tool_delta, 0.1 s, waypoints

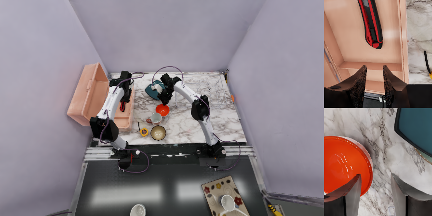R 16 872 545, -45 89 -4, 29 18 94, 42. L -273 753 483, -24 91 34, 94 30 -15, 26. Camera 950, 0 87 49, 100 0 0

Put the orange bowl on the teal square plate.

R490496522501495503501 L500500499500500500501
